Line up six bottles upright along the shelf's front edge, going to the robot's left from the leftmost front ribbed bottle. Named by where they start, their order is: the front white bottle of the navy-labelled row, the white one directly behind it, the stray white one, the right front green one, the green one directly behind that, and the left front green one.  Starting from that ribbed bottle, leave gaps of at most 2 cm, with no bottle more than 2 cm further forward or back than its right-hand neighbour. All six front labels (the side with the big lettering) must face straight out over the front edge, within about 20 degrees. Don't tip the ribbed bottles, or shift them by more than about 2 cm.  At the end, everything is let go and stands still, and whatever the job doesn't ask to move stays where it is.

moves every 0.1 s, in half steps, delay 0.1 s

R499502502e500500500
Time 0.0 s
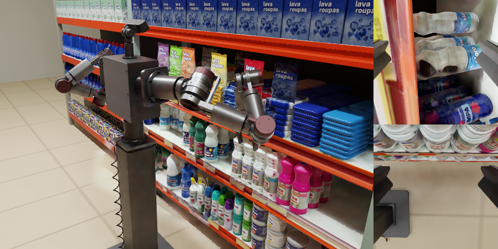C520 R569664610521596519558503419082e566621550 L440663799577538551469593478082e316612727

R499504504500498500500e498502499
R493506514503494502500e497506498
R486512524505492503500e494510498
R480518532505490506500e491512499
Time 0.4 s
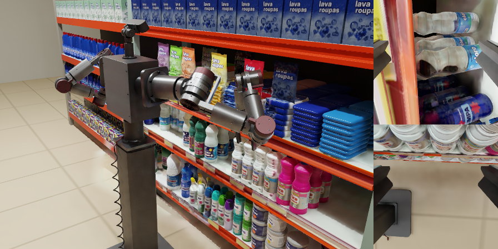C520 R567665615519595523562507421082e565622550 L440663799577538551469593478082e316612727

R475520543509486508500e490516500
R469522552510484510500e487520498
R461524556512484508500e486522500
R457524562513482509500e483524500
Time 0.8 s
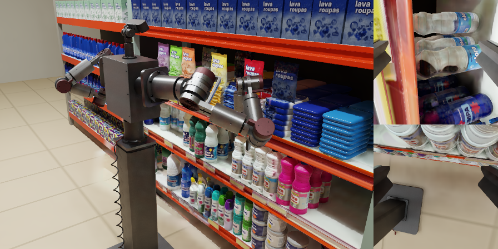C520 R559669626510594533570517430082e563626550 L440663799577538551469593478082e316612727

R452526569516480511500e478528497
R447524573519480511500e475530495
R441524574521480512500e470532494
R439522577522480510500e467532494
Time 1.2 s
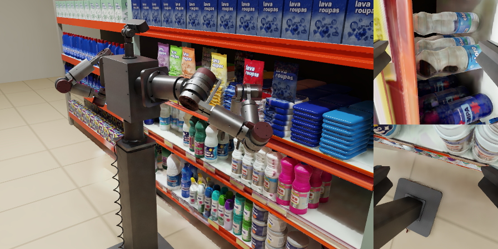C520 R548673643496588547578532447082e558632551 L440663799577538551469593478082e316612727

R436520578525482510500e466534493
R436516578528484509500e461534490
R439516574528488509500e458534490
R440512573528490509500e455534491
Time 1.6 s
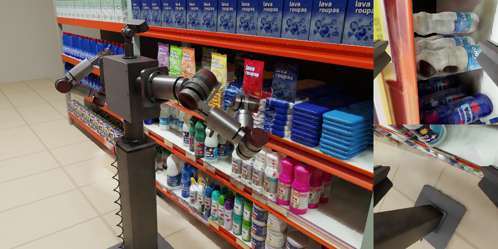C520 R534675661484576563582546465082e551639549 L440663799577538551469593478082e316612727

R444508571529490508500e452532491
R448506568529494503500e449532489
R452506562529498503500e444530486
R457504558530500502500e439528482
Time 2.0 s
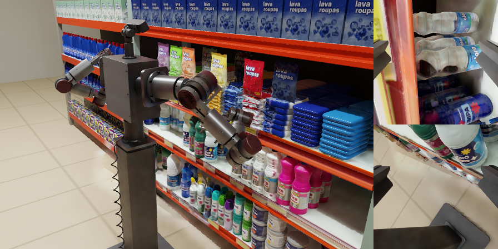C520 R523675676477559578582555482082e541645548 L440663799577538551469593478082e316612727

R465502551529504501500e438524481
R470502543528508498500e436522480
R476502535526512494500e433518478
R483504525523516494500e430514478
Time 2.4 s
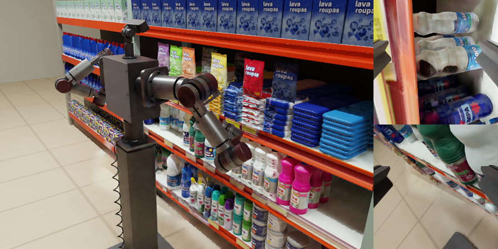C520 R517673687483540590582556491082e528650544 L440663799577538551469593478082e316612727

R490506518520518492500e430510478
R496508509520520489500e427506479
R497506501516520487500e427502479
R500508490512524489500e427498479
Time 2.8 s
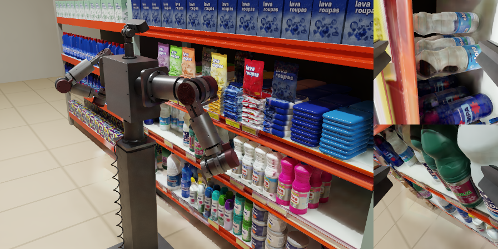C520 R516673690498526597585551488082e513652541 L440663799577538551469593478082e316612727

R504508483510526485500e427494479
R505510475509526484500e429490480
R507508466504526483500e430486481
R507510459500528486500e430484481
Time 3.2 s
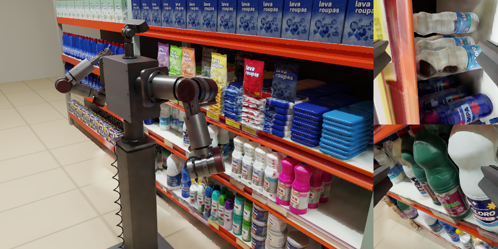C520 R517673686520517597588541475082e499651537 L440663799577538551469593478082e316612727

R506508453499528484500e432480482
R505508447497528486500e437478483
R504504445494526484500e440476485
R502502441493526483500e443474487
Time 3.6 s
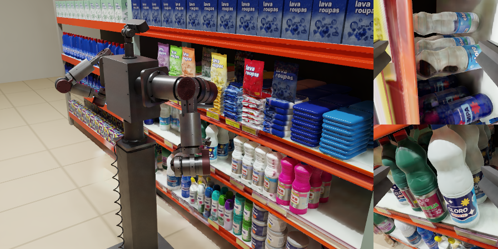C520 R519672677541514590585531457082e486647534 L440663799577538551469593478082e316612727

R501502440491526484500e445474488
R499500438490524486500e448472491
R499498441487522486500e454472490
R498496443487520486500e459474493
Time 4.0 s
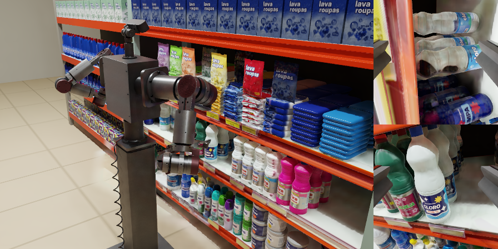C520 R520671665558514580578517440082e476642533 L440663799577538551469593478082e316612727

R497494444490520490500e463474494
R496496446488518489500e466476493
R494496452488514492500e470476494
R495494458488512492500e475480495
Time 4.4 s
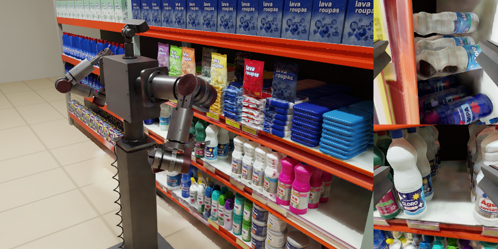C520 R519669654569515570570508429082e469638532 L440663799577538551469593478082e316612727

R498496464490510493500e481484496
R498498472493508495500e485486497
R498498479493506495500e490490498
R496500488495502497500e494494498
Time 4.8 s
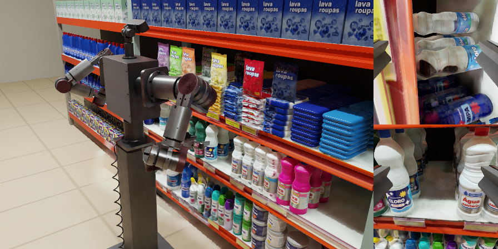C520 R519668648575515565565502424082e465635532 L440663799577538551469593478082e316612727

R499502494e498496496
R499504497
R499504497
R499504497
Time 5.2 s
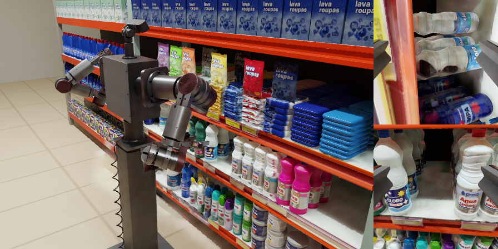C520 R518668648575515565565501424082e465636533 L440663799577538551469593478082e316612727

R499504497
hold
R500510510e500508510
R504528539e507534536
R509548579504496498500e518562569
R513554614507494497500e526578599
R517548636506494495500e533578620
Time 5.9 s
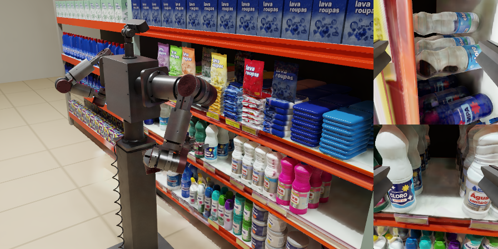C520 R519678661573515566567501426082e468644544 L440663799577538551469593478082e316612727

R519534647506494495500e538568631
R521518641506494495500e540552625
R518502617506494495500e533532603
R512494577505496496500e520516565
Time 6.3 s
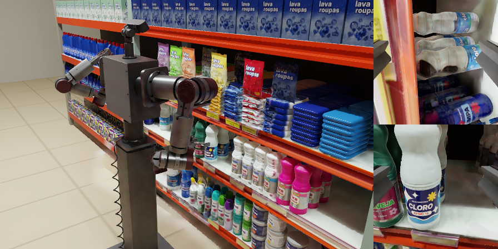C520 R523684688571510570570500429082e474654564 L440663799577538551469593478082e316612727

R504494532e508506530
R502498508
hold
hold
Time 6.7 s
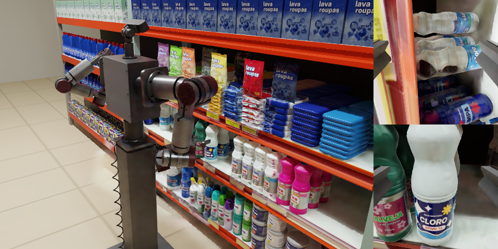C520 R524684692570509571571501429082e476656571 L440663799577538551469593478082e316612727

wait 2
R509500508
R517498517
R518498523
R518498523
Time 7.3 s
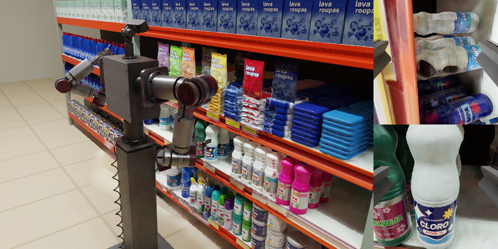C520 R526683695570509571571501430082e477656573 L440663799577538551469593478082e316612727

R518498520
R519498518
R516500516
R514498515498502499500
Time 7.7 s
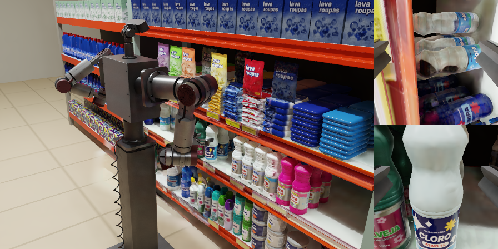C520 R529683698570509571571501429082e479657576 L440663799577538551469593478082e316612727

R513498514e516506519
R511498512e520506516
R511498512
R510500510
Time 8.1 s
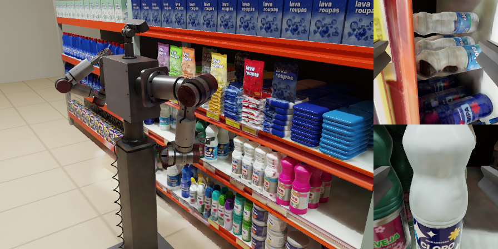C520 R531683701571509570570501429082e481658579 L440663799577538551469593478082e316612727

R510500510
R509500508
R507500507
R505500506
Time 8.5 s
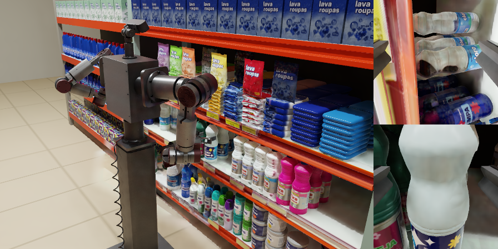C520 R533683703571509570570501429082e482658581 L440663799577538551469593478082e316612727

R507500505500502500500
R507500505
R504498505e515504510
R504498505e517504507
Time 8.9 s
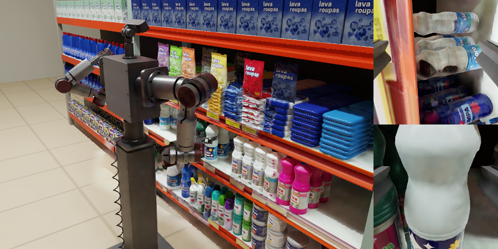C520 R534684703571510569570501428082e483658582 L440663799577538551469593478082e316612727

R505498506
R505500503
R503500502
R505500503
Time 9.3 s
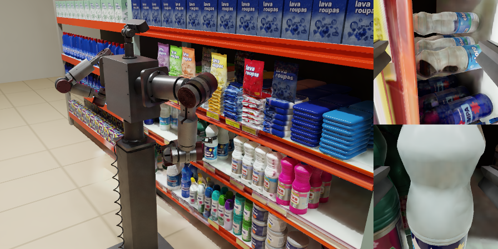C520 R534683705571509570570501428082e484658583 L440663799577538551469593478082e316612727

R505500503
R505500503
R505500503
R505500503
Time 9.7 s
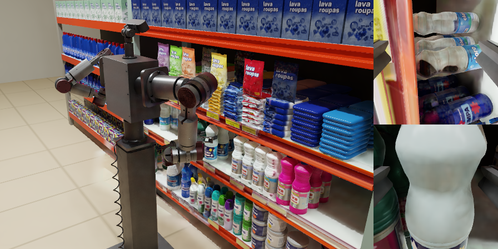C520 R535683705571509570570501428082e485659584 L440663799577538551469593478082e316612727

R503500502e513502509
R503500502e513502509
R503498502
hold
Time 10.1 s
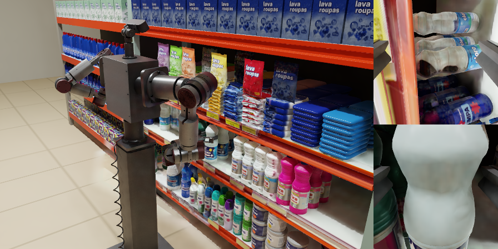C520 R536683706571509569570501428082e486659584 L440663799577538551469593478082e316612727

hold
hold
R500500500500502500460
R500500500500502500460
R499500502500500500460
